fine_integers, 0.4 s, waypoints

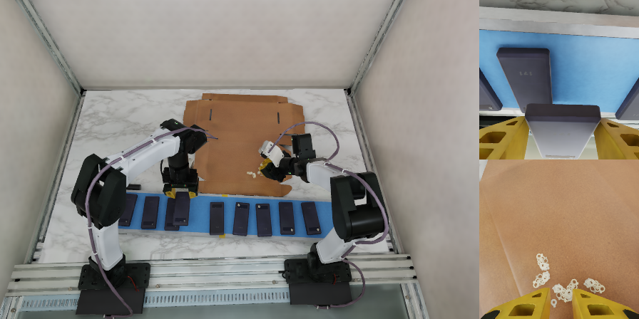R 341 -158 61, 38 63 -68, 87 -50 2, 15. L 219 109 99, -32 2 -95, -3 -100 -1, 45. Camera -157 -26 977, 50 -5 -87, -3 -100 4
34080,-15797,6129,-22193,-12924,-9850,1517,21949,10896,9912,-30876,449,5062,4543

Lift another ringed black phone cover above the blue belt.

28101,-12107,14749,-25113,-10796,-8920,1409,22115,7289,7140,-30910,87,5043,0
